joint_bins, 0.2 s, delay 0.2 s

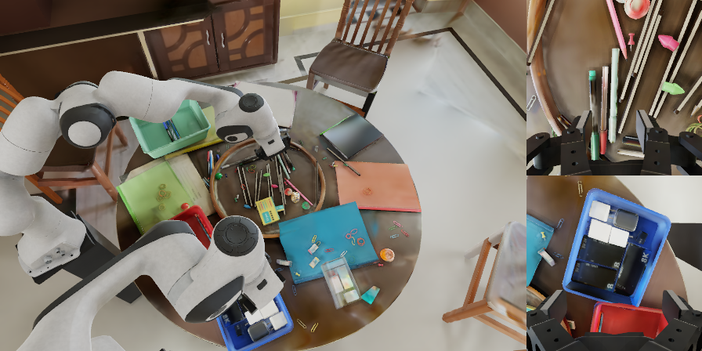R joints 1 -40 -1 -153 0 113 45, 332 -305 317, 0 0 -100, -100 -2 0, 85. L joints -5 50 -22 -78 26 141 29, 746 8 122, 28 -10 -96, -90 33 -29, 40. Camera 242 -466 1122, 35 38 -86, 74 -67 0

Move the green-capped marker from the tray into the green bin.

128 128 128 128 128 128 128 255 122 147 128 159 128 121 132 120
